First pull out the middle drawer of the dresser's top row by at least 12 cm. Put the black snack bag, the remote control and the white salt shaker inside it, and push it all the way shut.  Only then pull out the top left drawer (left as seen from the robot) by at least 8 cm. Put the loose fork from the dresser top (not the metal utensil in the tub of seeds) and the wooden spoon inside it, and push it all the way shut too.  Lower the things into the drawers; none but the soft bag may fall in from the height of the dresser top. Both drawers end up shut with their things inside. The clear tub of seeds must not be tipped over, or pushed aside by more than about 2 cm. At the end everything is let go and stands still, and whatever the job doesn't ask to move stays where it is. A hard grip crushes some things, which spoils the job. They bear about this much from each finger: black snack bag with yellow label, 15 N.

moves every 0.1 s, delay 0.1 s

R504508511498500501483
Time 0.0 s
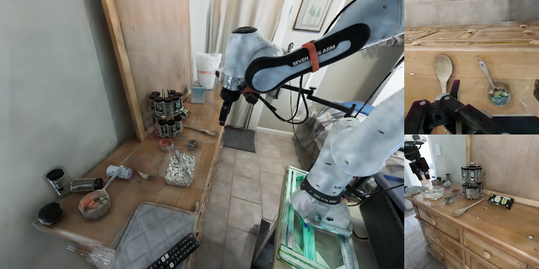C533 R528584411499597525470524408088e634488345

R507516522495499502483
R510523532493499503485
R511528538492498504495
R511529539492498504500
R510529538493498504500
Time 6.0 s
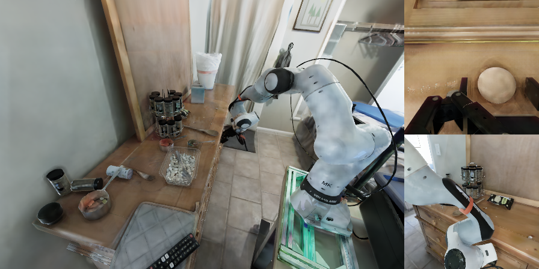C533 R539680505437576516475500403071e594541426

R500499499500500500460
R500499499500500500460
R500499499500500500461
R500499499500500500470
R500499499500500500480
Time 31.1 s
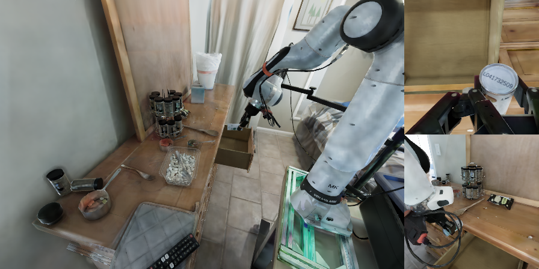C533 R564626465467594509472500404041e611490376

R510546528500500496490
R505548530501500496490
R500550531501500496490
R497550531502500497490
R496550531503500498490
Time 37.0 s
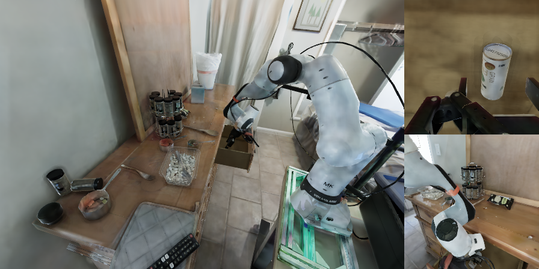C533 R553673488468594511478503403072e590524414

R501436448492498487500
R502433441491497486500
R502448450492499490500
R501447446492499491500
R504449440493498492500
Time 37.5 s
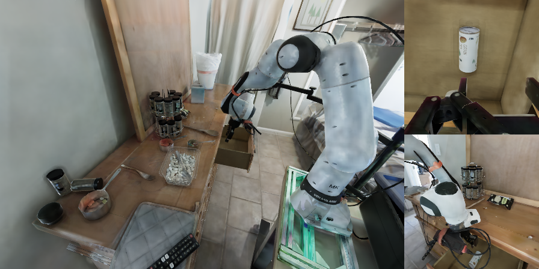C533 R549653476480598505484502401072e587508396

R505446432494497493500
R506458442494498496500
R505464442495498498500
R507469445495498499500
R505472445496498500500
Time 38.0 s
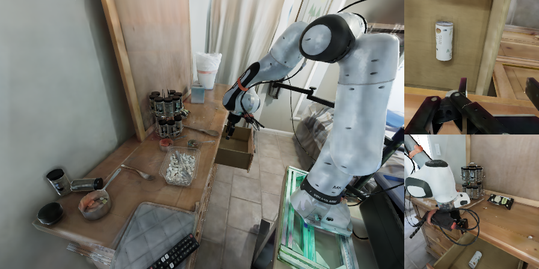C533 R547639462485599503490502400072e594497382

R501471443496497500500
R498471443496497500500
R496471444497497500500
R494471444497496499500
R493472445496496498500
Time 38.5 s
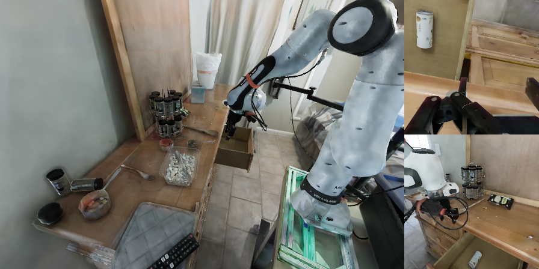C533 R542631449484599502497502400072e603492374

R491473446496496498500
R490473447496496497500
R490475448496496496500
R490476449496496495500
R490478450497496495500
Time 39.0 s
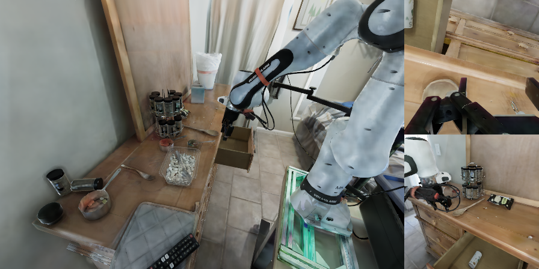C533 R534622434484599500505501400072e611488367

R491479451497495495500
R492480451497495495500
R493481452498496494500
R494482453498496494500
R494483453499496494500
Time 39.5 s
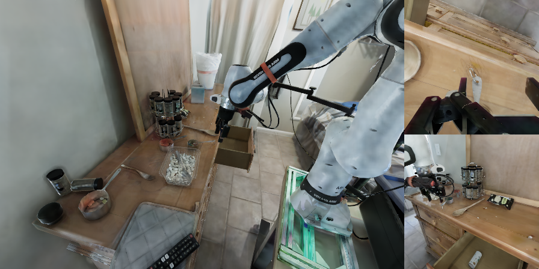C533 R524614416487599497515499401072e616487362

R495485453499496494500
R495486454500496494500
R496487454500496494500
R496488454500496494500
R497489455501496494500
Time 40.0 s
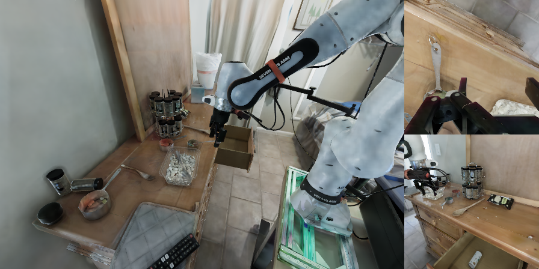C533 R517610400489599496524499403072e619487358

R497490455501497493500
R498491456501497493500
R498492456502497494500
R498493457502497494500
R498493457502497494500
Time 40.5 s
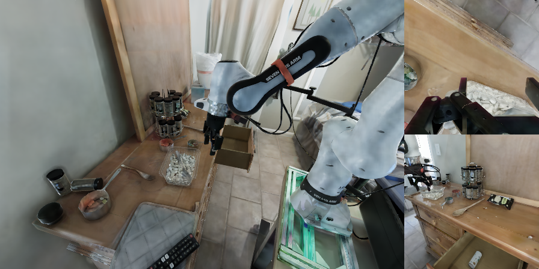C533 R511608382491600496532499405072e619487356

R498494458502497494500
R497494459502497494500
R497496459502497494500
R496497459502497493500
R495499459502497493500
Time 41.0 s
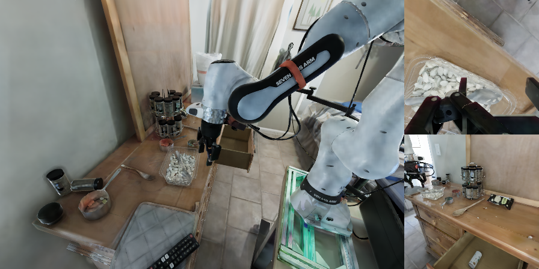C533 R507605365492600496540500408072e618487354

R493500460502497493500
R492501460502497493500
R492502461502497493500
R492502461503497493500
R492502461503498494500
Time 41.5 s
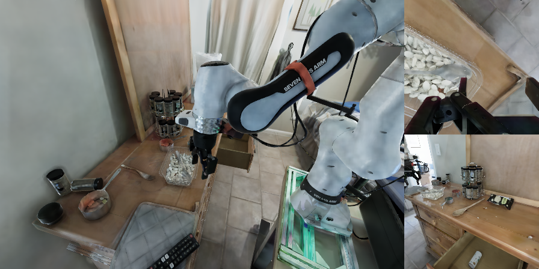C533 R502605347495600496548499412072e613487352

R492502461503498494500
R493503461503498494500
R493503462504497494500
R493503462504497494500
R493503463504498494500
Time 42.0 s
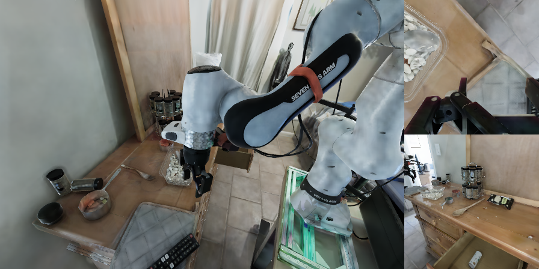C533 R497605330496600495555498416072e606488350

R492503463504498495500
R492503463504498495500
R492504463505498495500
R492504463505498496500
R492505463505498496500
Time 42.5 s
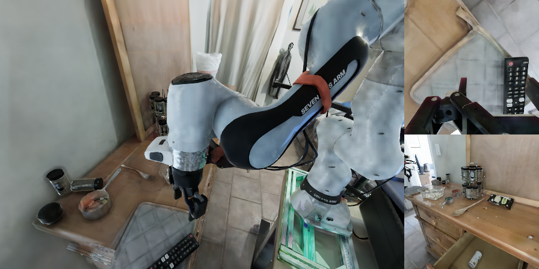C533 R492605312497600495560498420072e599490348

R492505466505498496500
R493505471505499496500
R494504478506500496500
R497503489506501497500
R498503493506502497500
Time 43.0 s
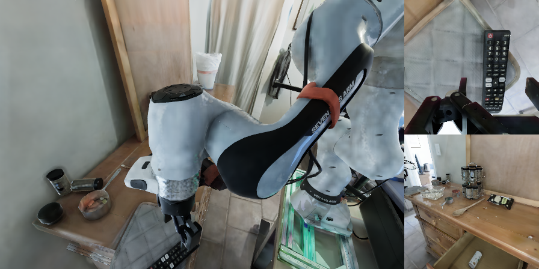C533 R489606298498600495565498424072e592493346

R499503496505502497500
R500503496505502497500
R501502497506502497500
R501502498506502497500
R502502498506502497500
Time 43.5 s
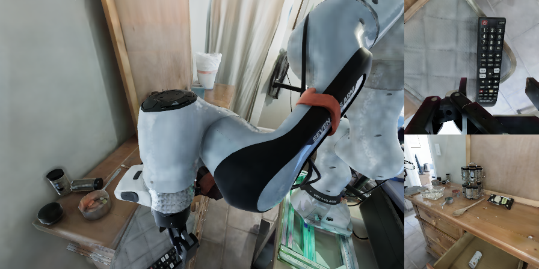C533 R488607294498600495566498425072e589494345

R501502499506502497500
R502503499506502497500
R502502502506502497500
R503502505506503497500
R503502507506503497500
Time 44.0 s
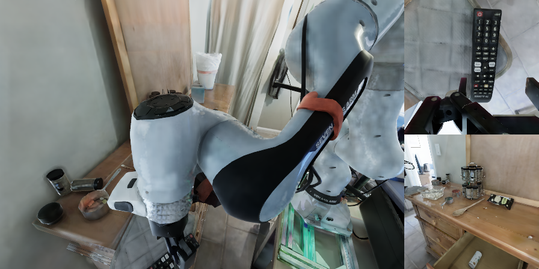C533 R487607290498600495567498426072e588495344

R504501509506503498500
R504501509506503498500
R504501509506503498500
R504501507504503498500
R502501505503502498500
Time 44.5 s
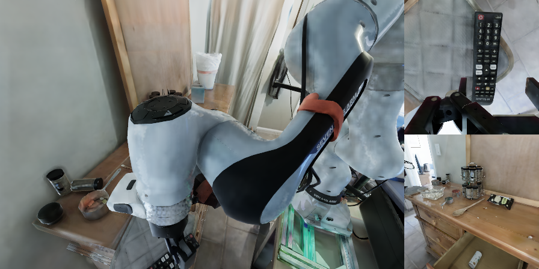C533 R488607292499600499566500425072e587495344

R501501503
R499501502
hold
hold
hold
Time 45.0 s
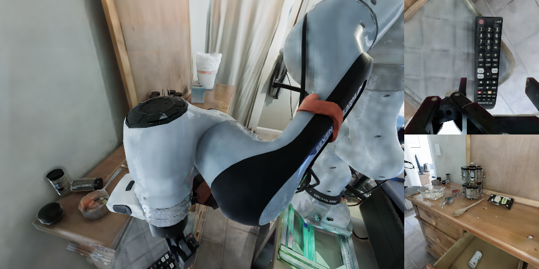C533 R488607293500600501565500424072e586496343

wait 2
R498513499
R496527498500501500500
R496526498
R494531497
R493531496
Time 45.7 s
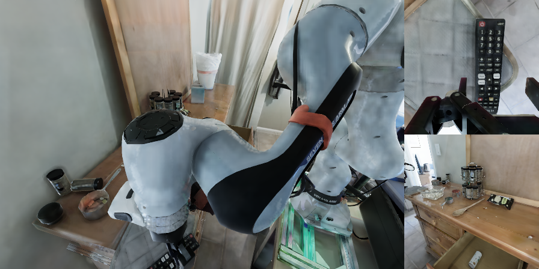C533 R488613293502600502565500424072e584497343

R492529496498500503500
R494521496498500503500
R495518497498500503500
R496515498498501503500
R497514498499501503500
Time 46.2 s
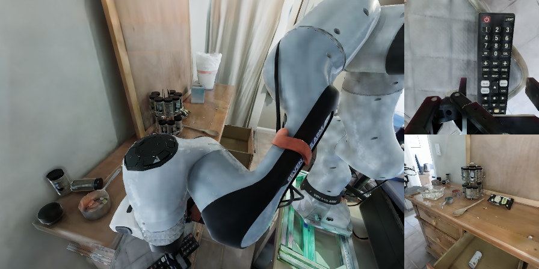C533 R487622292502600501565500424072e578500342

R498514498
R499513498
R499512498498500503500
R498512499498500503500
R499511500498500503500
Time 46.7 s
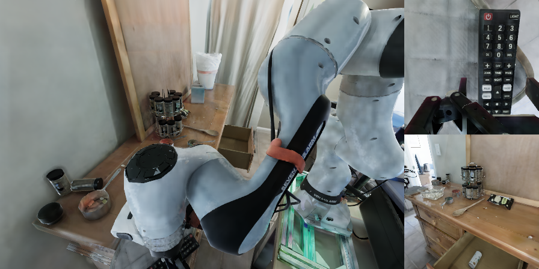C533 R486626292502600501565500424072e576502341

R499509500
R500506500
R500503499
hold
hold
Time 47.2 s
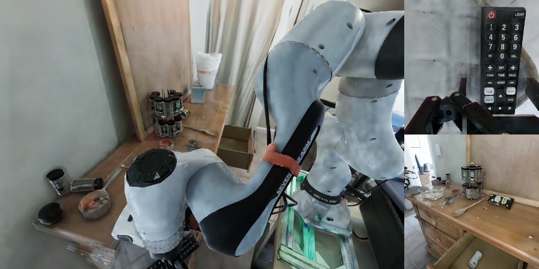C533 R486628292502600501565500424072e575503341

hold
R502501501
R503501502
R503499502
R502497502
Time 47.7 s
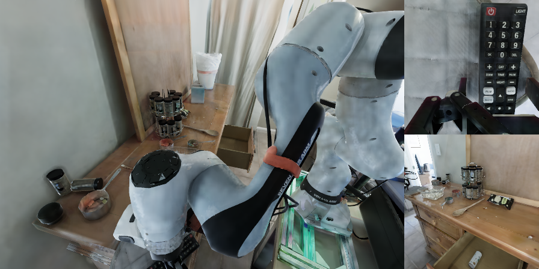C533 R486629291500600500565500424072e575503341

R501496502
R501496502
R501497502
R501499502
hold
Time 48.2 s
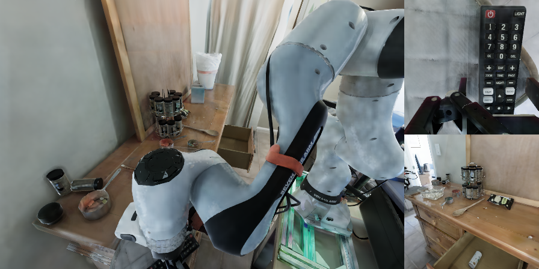C533 R486628292499600500565500424072e576502342

hold
hold
hold
hold
hold
R500500499500500499460
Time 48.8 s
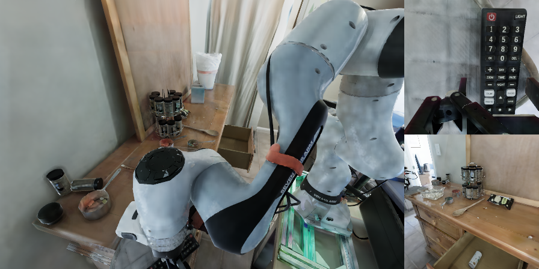C533 R486629292499600500564500423072e576502342

R500500499500500499460
R500500499500500499460
R500500499500500499466
R500500499500500499475
R500500499500500499483
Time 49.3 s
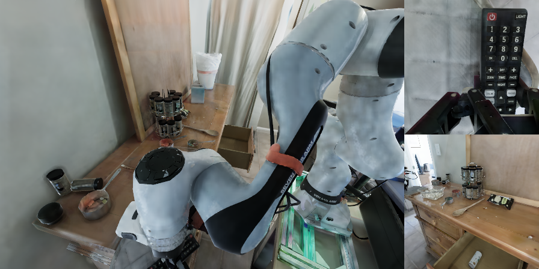C533 R486629292499600500564500423042e576502342

R500500499500500499484
R500500499500500499484
hold
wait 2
R499500498
R501478506500502500490
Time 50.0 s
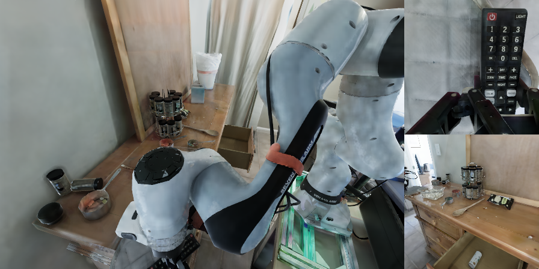C533 R486628292500600500564500423042e577501342

R503456513499505500490
R506450525499509501490
R510450535499511501490
R515461542499513501490
R520474546499514501490
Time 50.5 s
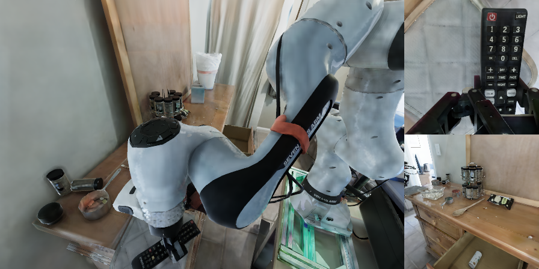C533 R486615300501600500557499418042e583497345

R523482548500515501490
R524486549500516501490
R524486549500516502490
R523486549500516502490
R523485549500516502490
